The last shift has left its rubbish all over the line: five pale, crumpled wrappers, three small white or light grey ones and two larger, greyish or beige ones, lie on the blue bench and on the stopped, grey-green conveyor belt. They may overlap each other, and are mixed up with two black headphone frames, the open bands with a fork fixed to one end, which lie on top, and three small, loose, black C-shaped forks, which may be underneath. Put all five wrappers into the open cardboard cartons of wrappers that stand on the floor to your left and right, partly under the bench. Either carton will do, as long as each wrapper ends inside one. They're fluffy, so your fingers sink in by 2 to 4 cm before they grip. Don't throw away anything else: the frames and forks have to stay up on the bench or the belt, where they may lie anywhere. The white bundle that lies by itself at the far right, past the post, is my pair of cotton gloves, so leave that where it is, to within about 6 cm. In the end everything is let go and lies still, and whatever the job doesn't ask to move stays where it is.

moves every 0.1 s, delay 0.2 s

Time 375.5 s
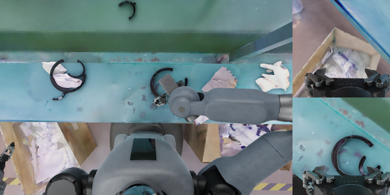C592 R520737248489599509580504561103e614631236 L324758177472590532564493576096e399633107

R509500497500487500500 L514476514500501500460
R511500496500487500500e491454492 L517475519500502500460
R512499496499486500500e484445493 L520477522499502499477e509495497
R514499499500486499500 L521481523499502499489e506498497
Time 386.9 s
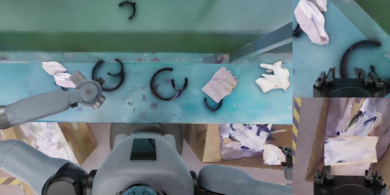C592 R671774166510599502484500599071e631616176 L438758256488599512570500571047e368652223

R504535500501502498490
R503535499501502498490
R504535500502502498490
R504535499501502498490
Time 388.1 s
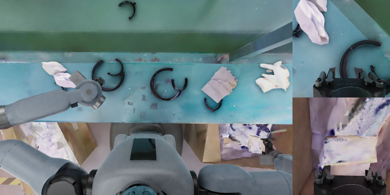C592 R672818166517598506494495600071e635659178 L438758256488599512570500571047e368652223

R506534498501502497490e490536487
R506534498501502497490
R506531498
R506525501501501498490
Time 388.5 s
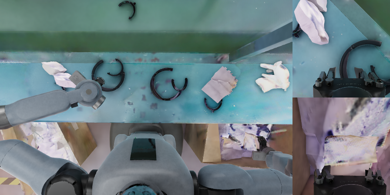C592 R672833165519598507497493600071e632674175 L438758256488599512570500571047e368652223

R506520500
R505511499
R506508500500501499490
R505509499
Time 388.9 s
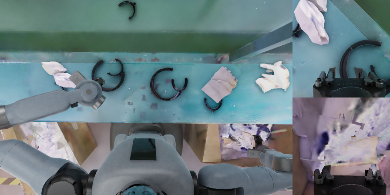C592 R673844165521598508498493600071e627686174 L438758256488599512570500571047e368652223

R501511500501501499490
R501509499
R502507499
R503505500
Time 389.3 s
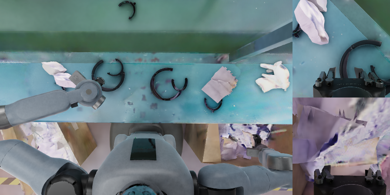C592 R673848165522597508500492600071e623691173 L438758256488599512570500571047e368652223

R503504500
R502504499
R502505499500501499490
R501505499
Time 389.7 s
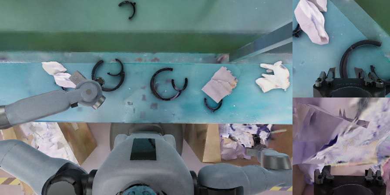C592 R674850165522597508500492600071e622694173 L438758256488599512570500571047e368652223

R499503499500500500533
R498502499500500500533
R498501499500500500528
R500500499500500500510
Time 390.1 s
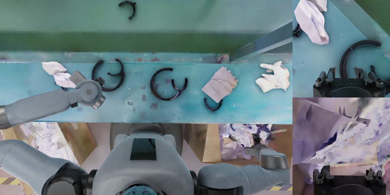C592 R674851165523597508500492600084e620696172 L438758256488599512570500571047e368652223

hold
hold
hold
hold
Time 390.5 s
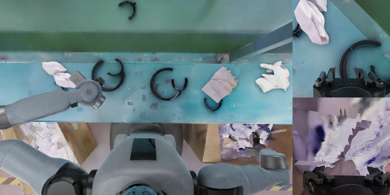C592 R674851165523597508500492600103e621696172 L438758256488599512570500571047e368652223

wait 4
R499485500501504500500
R499470500501508501500
R498473500501507502500
R492476500501507502500
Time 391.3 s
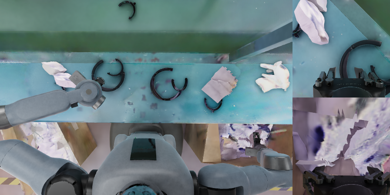C592 R675847165523597508504491599103e623692173 L438758256488599512570500571047e368652223

R489472498502509503500
R496464499502510502500
R496478499500506501500
R492480500501506502500
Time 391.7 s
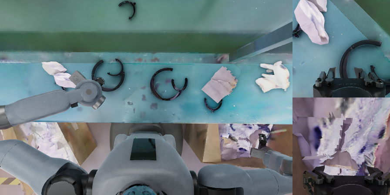C592 R675832165523597508518488598103e631675174 L438758256488599512570500571047e368652223

R492472500502509503500
R499463499501510502500
R496477500501506501500
R492479500501506502500
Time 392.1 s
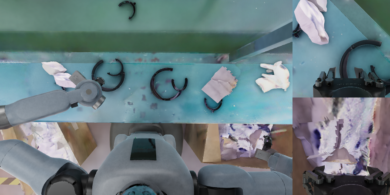C592 R675823165522597507528487595103e635664175 L438758256488599512570500571047e368652223

R493471499501509502500
R499462500501509501500
R495478499501506501500
R493479498501506502500
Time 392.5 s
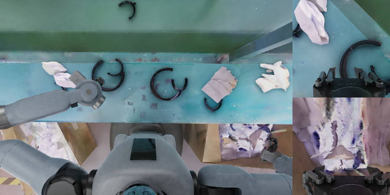C592 R674811166522597507538485591103e636652177 L438758256488599512570500571047e368652223

R494471498501509502500
R500462498501510501500
R495478498501506502500
R494479497501506502500
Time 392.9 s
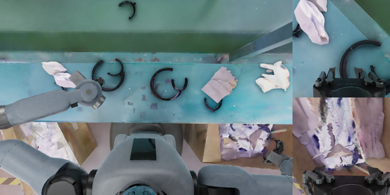C592 R674799166521598507549484586103e636640179 L438758256488599512570500571047e368652223

R495470498501509502500
R499462498501510501500e493468518
R497477498501506501500e495482516
R494479497500506502500
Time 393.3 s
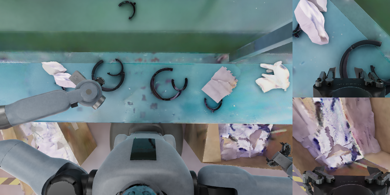C592 R673785167520598507560482578103e635628182 L438758256488599512570500571047e368652223

R493471500501510502500
R497463501501510501500
R494478499501506501500
R493479502501507501500
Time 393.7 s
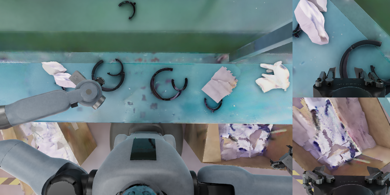C592 R672776167519598506568482571103e632620187 L438758256488599512570500571047e368652223

R489471505502511502500
R492464507502512502500
R492480502501507502500
R490482506501507501500
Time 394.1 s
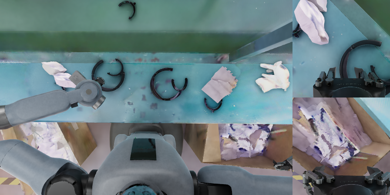C592 R670765168518598506577482561103e628610190 L438758256488599512570500571047e368652223

R485475509502511502500
R490478508502508501500
R487481508501508502500
R482478512502512502500
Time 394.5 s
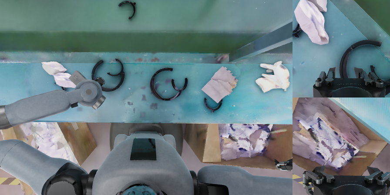C592 R667755171518598507584482550103e622600192 L438758256488599512570500571047e368652223

R481475518503512501500
R475479518502512503500
R474483521502512503500e479478506
R475485522503512502500e480480506
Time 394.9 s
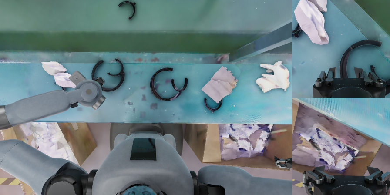C592 R659745178516598506593483533103e614590194 L438758256488599512570500571047e368652223

R472488521502512502500
R472489521502511502500
R471492524502510503500
R471494523502511503500
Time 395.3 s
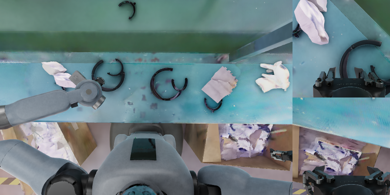C592 R652740186516598507597483517103e607583196 L438758256488599512570500571047e368652223

R471496525503510502500
R470497524502510502500
R470499524502509502500
R471499525502509502500
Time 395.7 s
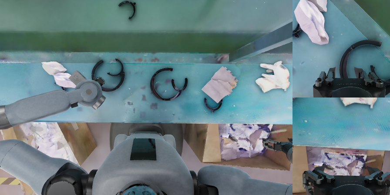C592 R640737197515599508599485498103e601577195 L438758256488599512570500571047e368652223

R471500524502509502500
R472499525502509502500
R471500523502509502500
R471500524502508502500
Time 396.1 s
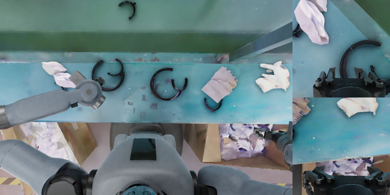C592 R630737208514599508598488484103e599575194 L438758256488599512570500571047e368652223

R470500523502509503500
R472499524502509502500
R472499524502508502500
R471500524502508502500
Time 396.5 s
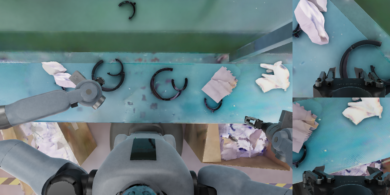C592 R621737217513599509595490471103e598575193 L438758256488599512570500571047e368652223

R471500524501509502500 L499486499
R470500523501508502500 L498473497501499500500
R471500523502508502500 L490468499503498501531
R471501523502508502500 L482471498502498502531
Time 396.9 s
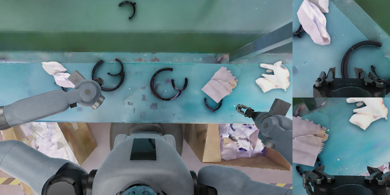C592 R611737227513599510590492458103e600576193 L438755256487599511569501572047e367650221

R472501523502508502500e522516495 L475482500503497502522
R472500523501508502500e528522492 L471492502503496502506
R471500525502508503500 L468499500502495503500
R474501527503508502500 L468500501503495503500
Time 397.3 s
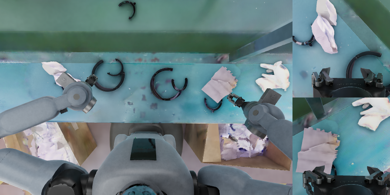C592 R601737237513599510584495446103e607582192 L429746256484598515566500575077e363647211

R482501517502505502500e550561472 L481500500501497502500
R483502518503504503500e530548491 L484500500501498502500
R486505518502505501500 L480499501501498502500
R485507515501505501500 L479500500501497502500
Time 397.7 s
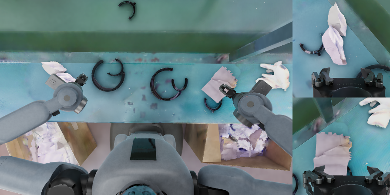C592 R592738246512599511578498437103e626605184 L418745257480596517562499578078e360647201

R491504508e516540497 L487500501
R496507504e516543490 L491501500501498501500
R495509506501501501500 L490502501
R497509504 L490503501
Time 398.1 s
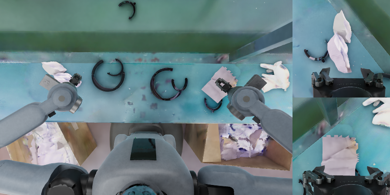C592 R589740250513599511575498434103e632619185 L412745257477596518560499580078e359647197

R498508503e507533492 L491502500500499501500
R499506502500501501500e507536489 L493502500
R497506502 L494502499
R500504503 L494502499500499500500
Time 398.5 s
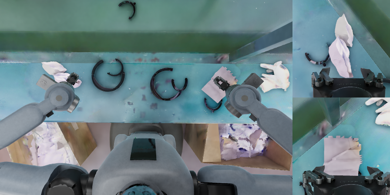C592 R588743251512599512574499433103e635632183 L409746258476595518559499581078e358647194

R500505501 L494502500
R499505502 L494502500501499501500
R500503502 L496501500
Re501505500
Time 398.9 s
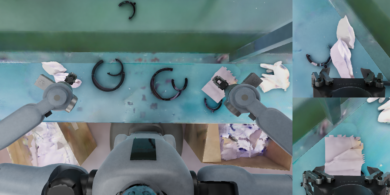C592 R587745252511599512573500432103e636636182 L407747258476595518558499582078e358647193

Re501507498
hold
hold
hold
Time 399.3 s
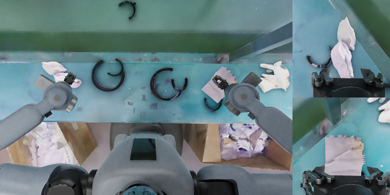C592 R587746253511599512573500432103e636635184 L406747258475595519557499582078e358647193

hold
R501512501500501500500 L496509501499492500493
R503524503 L493517502499484500493
R505529500 L490523504499487500494
R505528500e497501520 L490525504500493500500
R505526501e498507517 L490525502500497501500
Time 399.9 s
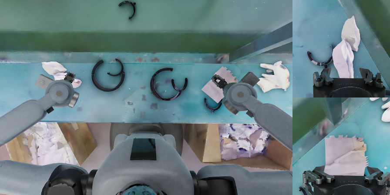C592 R588752254511599513573501432103e635632190 L405751259473595515546499589072e359647197

R504526502 L491525502
R503515501500500499460 L494515502499500500460
R502505499500500499460 L496505500499499500460
R500500500500500500460 L499500501500500500460
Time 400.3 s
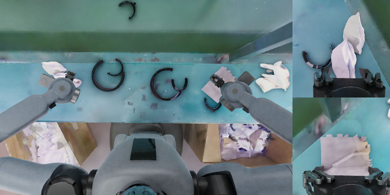C592 R589762255512599512573500432098e633631198 L402761260472595514543499590066e360649201

R500501499500500500460 L500500501500500500460
R500501499500500500460 L500500500500500500469
R500500499500500500460 L500500500500500500478
R499500499500500500461 L500500500500500500479
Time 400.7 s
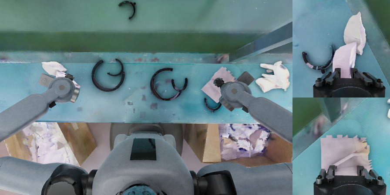C592 R590762255512598513573500432040e633631199 L401761260472595513542499591023e360649201

R500500499500500500463 L500500500500500500479
R500500499500500500463
R500500499500500500463
R499489499 L501489500
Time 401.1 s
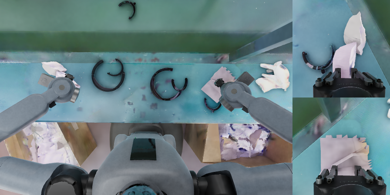C592 R590762255512598513573500432038e634632196 L401761260472595513542499591023e359649200

R498477498 L503477499
R495465501e510522460 L507465500
R495459500e510531455 L508459500
R494456502 L509456500
R493454503 L509455500
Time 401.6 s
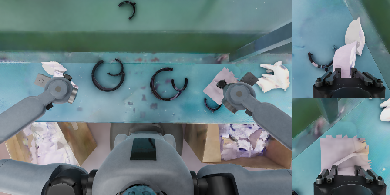C592 R590752253513599511573498432038e636637188 L402751259472595512542500591023e359647197

R494472504 L506473501
R497490505 L503491502
hold
hold
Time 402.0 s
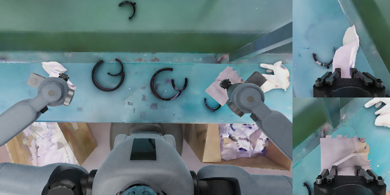C592 R588739253512598512573499432038e637647177 L404738259472595514542499591023e358646194

R499498501
R499499501
R500499501
hold
hold
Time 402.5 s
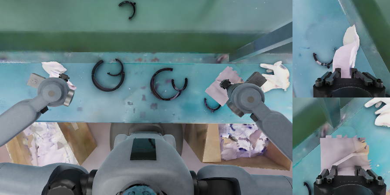C592 R588739253512598512573500432038e636649174 L404738259472595513542499591022e358646192

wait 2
R508500489 L491499488
R517500478 L483499477
R515501474500500501490e489534449 L480500472
R518499474e490506456 L481500472499501500490
R519500472 L481500473
R519501471499500499490 L481500473500501500490
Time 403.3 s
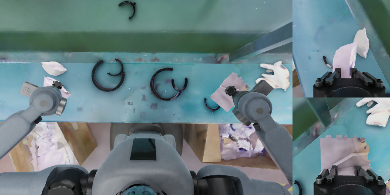C592 R594738245512598513573500432037e632663158 L397738250472595513542500591022e357648177

R519500472e484498458 L481500473
R519500473 L481500473500501499490
R520500472499500499490 L481500473
R519500473e480487462 L480499473500501500490e520486456
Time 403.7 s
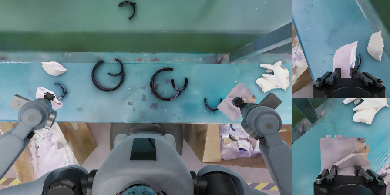C592 R602738233513598512574498433037e625664140 L388738238473595513544501590022e361649156

R520500473e481478464 L480499473e521482459
R521500471499499499490 L479499471
R520500471 L479500472499500500490
R520500473e486446477 L479500473
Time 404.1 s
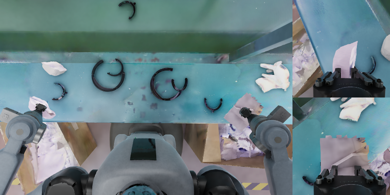C592 R610738222514598512574498433037e616658125 L379737227474596513545500589022e370645136

R522500471498500499490e489429485 L477499473500500500490
R524501468497500498490 L477499472500501500490
R523501469 L476500472
R522500469 L477500472e530502475
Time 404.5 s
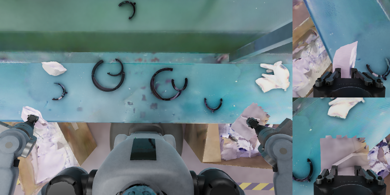C592 R618738212514598513575498434037e608641115 L371737216475596513547501588023e381642120

R522500469498500499490 L477499472499500501490e529503478
R522501469 L478500473
R522503470 L477502472
R522504470498500499490 L476503471499500500490
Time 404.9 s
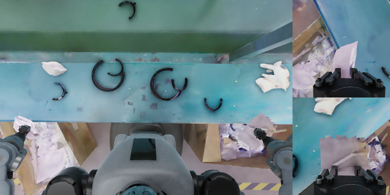C592 R626738201515598512576497435037e600623112 L362737205474596513548501588023e393641110

R521507470 L477506471
R519508472 L477508471e512483496
R521510472498500500490 L478511472499500500490e507480499
R521512472 L477513470
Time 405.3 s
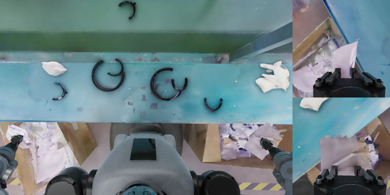C592 R634740189517598512576495435037e594617110 L353738195474596513549501587023e402639104

R519516474 L479517473499500499490
R519518474 L480520475e496489504
R517522478499500499490 L482524478499500499490e489485508
R516524480e504515497 L483526477
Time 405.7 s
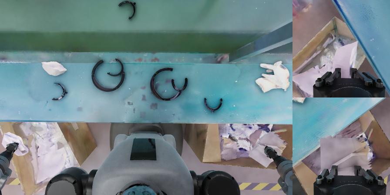C592 R642746178517598511577494436037e592618108 L343745184475596513550501587023e404635104

R512527484e506518497 L485529483499501500490
R512529486500500499490 L487531487e484502509
R509531489 L490533491499500500490e479501512
R507532490 L491534489
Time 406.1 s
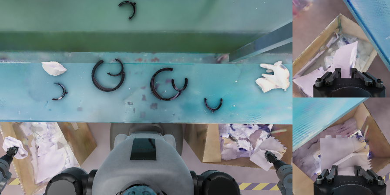C592 R647755172518598510577492437037e594622108 L338755178475596512552503586023e400635106

R506532492499500500490 L493535494499501499490
R506533493 L494535496
R504533496499499499490 L494535498
R504533496 L496535499e479512515
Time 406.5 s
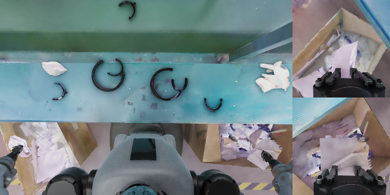C592 R650768168519598510577491437037e599629109 L335769176476596511553503585023e392638111

R502534497 L497535501499501500490e477511518
R503534497 L498535500
R502534498 L498535500
R503534499499499499490 L497535501499501500490
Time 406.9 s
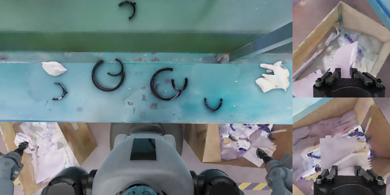C592 R651784167520598509578490438037e605639113 L334786177476597510554504584023e384646117

R503533499e517519516 L497535501e485521516
R502533499e516519516 L496534502
R502534497 L497534501499501500490
R502534497499500499490 L496535501
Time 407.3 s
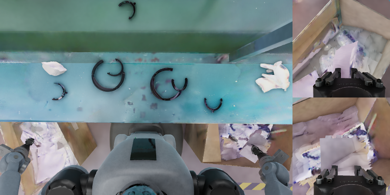C592 R651796168520597509578489439037e610648116 L334798178476597510554505584023e380654122

R503533498 L496535502
R503533499 L496534501
R504534499499499499490 L496534501500501500490
R503533499 L495535501
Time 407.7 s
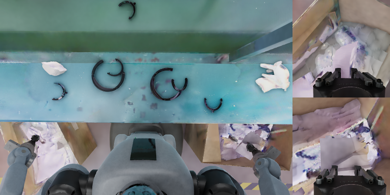C592 R652810167521597508578489439037e613658120 L333813179477597510555505583023e377665128

R503533499 L494535501499501500490
R503533498 L495534501
R502520497 L496520499e506521506
R502518498499500499490 L497518498e507519505
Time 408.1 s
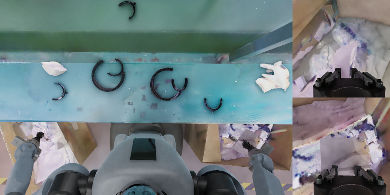C592 R652825167521597508579488440037e613671124 L332829181478597510557505582022e378678133

R503521499 L497521500
R501521499 L498521501499501500490
R502511497 L497512498
R501509497 L497509499
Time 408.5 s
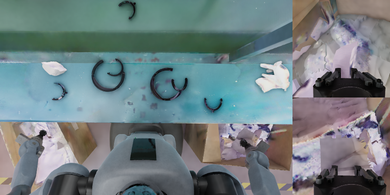C592 R653832167522597508579487440037e611678127 L332836181478597510557505582022e380686136

R500511498 L498511499
R500511499 L500511499
R501509498 L498509498
R501507498500499499490 L498507498
